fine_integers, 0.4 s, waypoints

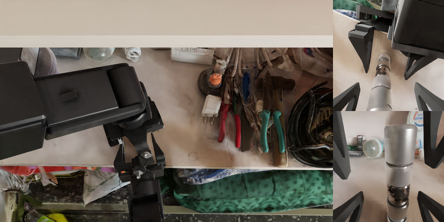R 493 -66 46, 98 18 1, 18 -98 -1, 70. L 489 -69 103, 0 0 -100, -37 93 0, 71. Camera 241 -154 728, 44 2 -90, 1 -100 -2
49336,-6602,4588,-21133,-1748,-21306,7042,48866,-6865,10288,-5945,30817,5,7148

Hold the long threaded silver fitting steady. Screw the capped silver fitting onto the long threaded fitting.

49141,-7005,4588,-21233,-1712,-21336,7166,48869,-7065,10488,-5997,30818,-25,7240
